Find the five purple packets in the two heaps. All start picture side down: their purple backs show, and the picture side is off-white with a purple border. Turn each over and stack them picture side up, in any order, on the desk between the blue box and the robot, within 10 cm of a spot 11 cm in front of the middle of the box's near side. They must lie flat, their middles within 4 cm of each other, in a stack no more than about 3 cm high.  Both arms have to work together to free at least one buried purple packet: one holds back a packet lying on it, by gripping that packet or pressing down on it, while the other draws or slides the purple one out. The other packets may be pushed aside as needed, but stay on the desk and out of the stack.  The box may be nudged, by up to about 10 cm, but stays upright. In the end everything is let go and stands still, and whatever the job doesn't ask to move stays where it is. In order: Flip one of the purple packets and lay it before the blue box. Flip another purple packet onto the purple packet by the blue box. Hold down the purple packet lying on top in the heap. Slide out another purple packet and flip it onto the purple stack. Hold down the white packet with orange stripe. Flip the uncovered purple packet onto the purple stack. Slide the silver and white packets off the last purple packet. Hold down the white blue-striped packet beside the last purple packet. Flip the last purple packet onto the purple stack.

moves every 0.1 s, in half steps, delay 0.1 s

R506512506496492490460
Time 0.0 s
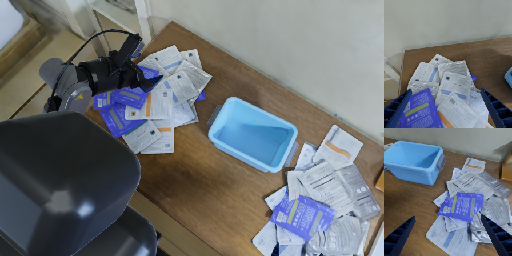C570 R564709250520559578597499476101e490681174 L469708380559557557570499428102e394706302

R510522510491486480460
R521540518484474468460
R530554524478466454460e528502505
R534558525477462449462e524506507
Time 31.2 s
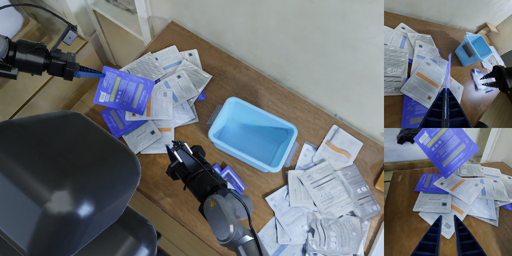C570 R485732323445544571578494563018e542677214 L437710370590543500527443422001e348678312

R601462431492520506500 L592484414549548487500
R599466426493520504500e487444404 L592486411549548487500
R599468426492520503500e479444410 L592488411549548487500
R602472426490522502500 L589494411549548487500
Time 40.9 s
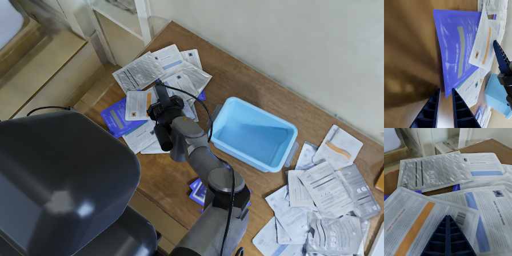C570 R470757377468558575591497540000e516679275 L431759342570562537554421529017e339671293

R500504497 L494508497
R500504497 L493508499
R500504497 L493508499
R500504497 L496506499
R500504497 L496502499
R500504497 L496500499
R500504497 L497498500
R500504497 L504500504
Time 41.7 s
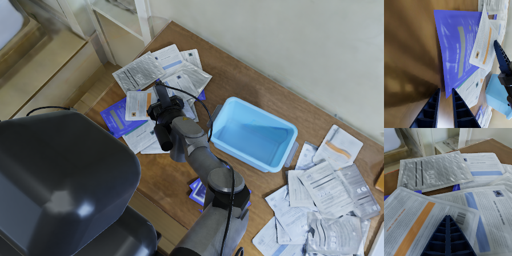C570 R470757377468558575591497540000e516679275 L431759342569562537555422529017e339671294

R500504497 L510500507
R500504497 L516500510
R500504497 L517500511
R500504497 L516500510
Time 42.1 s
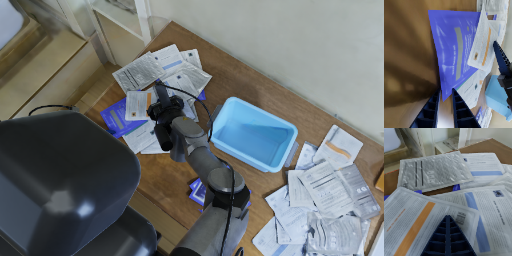C570 R470757377468558575591497540000e516679275 L433759343569563537555422529017e340672295

R500504497 L514500508
R500504497 L507500504500500500491
R500504497 L499502501500500500491
R500504497 L496502499500500500487
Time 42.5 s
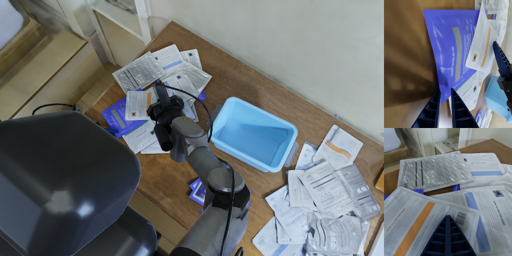C570 R470757377468558575591497540000e516679275 L435760344569563537556422530011e340673297

R501504496 L496502499500500500492
R501504496 L490500499500500500494
R500504497 L483496497500500500494
R500504497 L469490500500500500495
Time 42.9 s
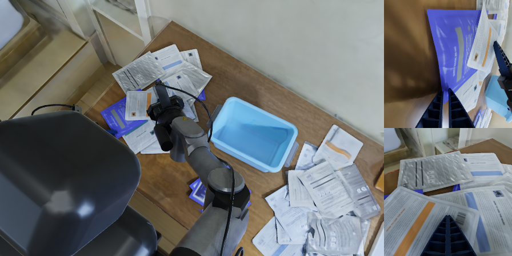C570 R470757377468558575591498540000e516679275 L434760344569563536555422530007e340672296

R501504496 L458484501
R501504496 L445476505
R501504496 L439470508
R503506497 L438460512
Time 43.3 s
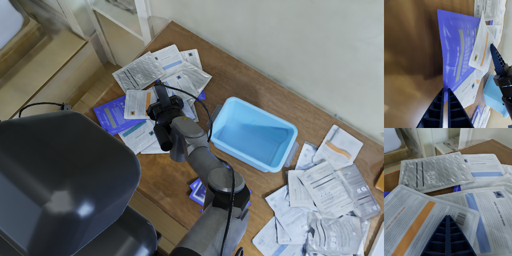C570 R470757377468558575591498541000e516679275 L425755344569562536555422530005e336665295

R504506496 L439452511
R504508496 L444436512
R504508496 L449426512
R504508496 L466414512
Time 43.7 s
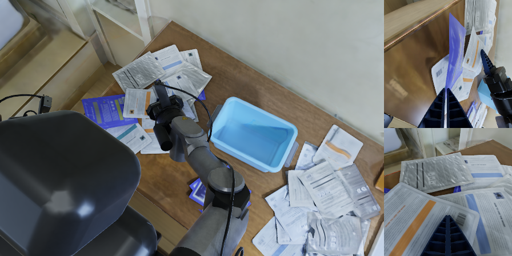C570 R470757377468557575591498541000e516679275 L414744346569563536555422530002e332650294

R504508496 L477408509
R504506496 L490426504
R503504497 L496448501
R503504497 L499474501
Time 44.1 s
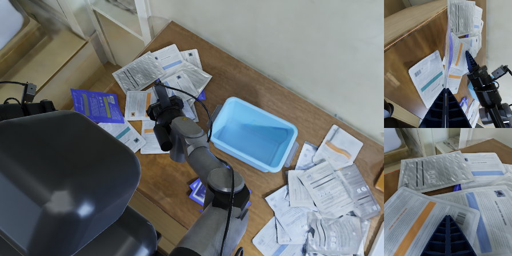C570 R470757377468558575591498541000e516679275 L410728348569563537555422530001e331634294

R503502497 L500490500
R503502497
hold
hold
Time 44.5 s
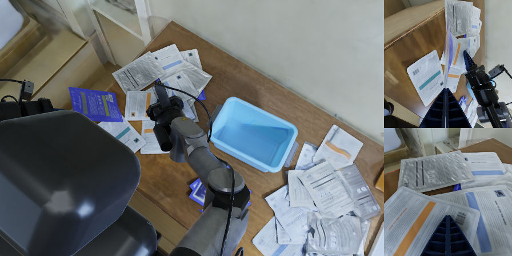C570 R470757377468558575591498541000e516678275 L410726348569563536555422530001e331632294

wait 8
R503490500
R503478500
R511452489507500498514
R517428477511500497510
R532416450518500495515
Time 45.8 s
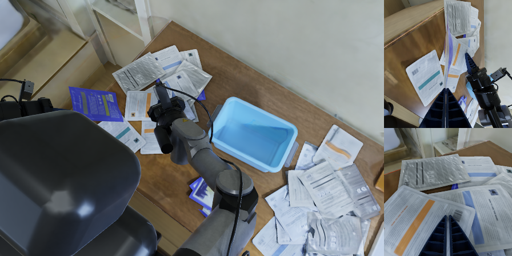C570 R472753374470558576592495540007e522677271 L410726348569563536555422530001e331632294

R546408430525500494507
R558418414524502495505 L511500497510508498500
R561424411523502494500 L524498493521518498500
R567432409521502493500 L544498484537530497500
